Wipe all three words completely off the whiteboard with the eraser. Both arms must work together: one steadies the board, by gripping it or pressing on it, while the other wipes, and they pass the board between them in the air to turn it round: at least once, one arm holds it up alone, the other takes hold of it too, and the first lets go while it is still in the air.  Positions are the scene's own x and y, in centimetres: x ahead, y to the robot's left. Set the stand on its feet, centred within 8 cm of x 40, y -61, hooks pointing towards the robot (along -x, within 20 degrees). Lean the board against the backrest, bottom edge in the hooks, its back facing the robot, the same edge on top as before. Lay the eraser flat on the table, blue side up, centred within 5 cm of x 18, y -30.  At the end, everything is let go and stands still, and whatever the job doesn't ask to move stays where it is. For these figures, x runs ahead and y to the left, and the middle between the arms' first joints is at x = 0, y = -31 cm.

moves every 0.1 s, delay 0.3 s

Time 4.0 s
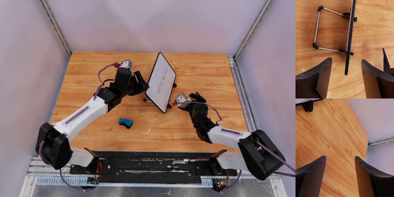C559 R565707380488521597555420525051 L499686381545550574582445487051

R499500501500497497500 L508508506502502499490
R497500502500494495500 L517516512503505499490
R495499503501491492500 L522522515504506499492
R495499503501489491500 L523526514504507499500
R494498504502488490500 L521523510505508499500
R493498504502488490500 L519520507505508498500
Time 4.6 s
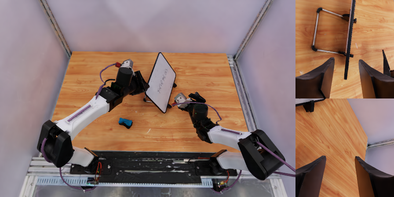C559 R564707380486522597552419526051 L501688383545549575582444487042

R492497504502488491500 L516518503504507499500
R492497503502487491500 L513517500503506499500
R493496504502487491500 L507511497502505500490
R492496504502487490500 L502507496502504500490
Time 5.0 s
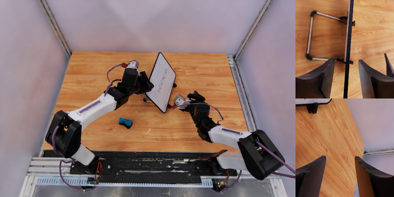C559 R563707381477523595541414530051 L508695388549546574581444482041

R491496503502487490500 L499506496501504501462
R490496503502487490500 L499507495501504501469
R491496504502487490500 L499508495500503501481
R492495505502487490500 L499508495500503501500
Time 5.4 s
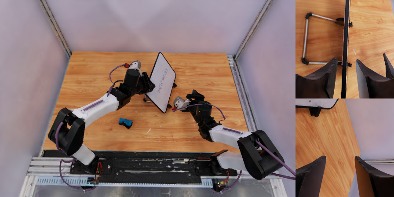C559 R562707382470523593531411532051 L509695389550544574580443480026

R491495505502487490500 L498508495500503501500
R489493506502487490500 L498508495500503501500
R487492507502487491500 L498508495500503501496
R487492508502487491500 L499508494499503502496
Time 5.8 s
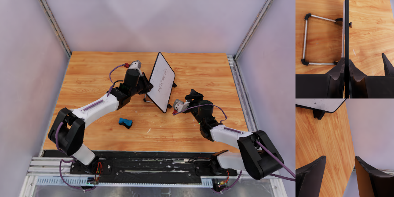C559 R560707382461525589518408534051 L510695389551544574580443479005

R486493508502487491500 L494497495498503502496
R486493508502487490500 L489486497498502502496
R484493508502487490500 L488471498498502504496
R483493509502487491500 L488457497499501505496
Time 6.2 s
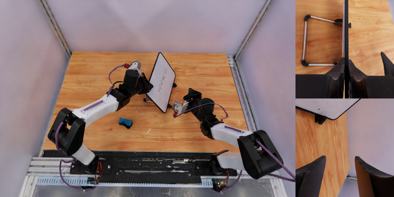C559 R557707384454527584506406534051 L510695389552542574579443477005

R487494507501490493500 L490457500500500504496
R488495506501491494500 L493447501502498503496
R488495506501492494500 L496437502505497503496
R487494507501492494500 L498426504507496503496
